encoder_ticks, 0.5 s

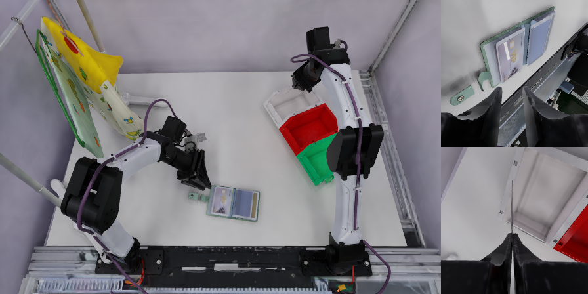R joints 7 132 135 -62 4 56, 545 -222 160, 51 -1 -86, -66 -64 -39, 1. L joints -22 97 57 -37 42 -18, 222 82 71, -11 -68 -72, -11 -71 69, 25. Camera -134 2 972, 48 3 -88, 1 -100 -3
2126,3552,3587,1342,2098,2686,1,1797,3153,2698,1621,2523,1845,25

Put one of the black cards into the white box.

2123,3533,3452,1454,2096,2683,0,1797,3153,2698,1621,2524,1845,26
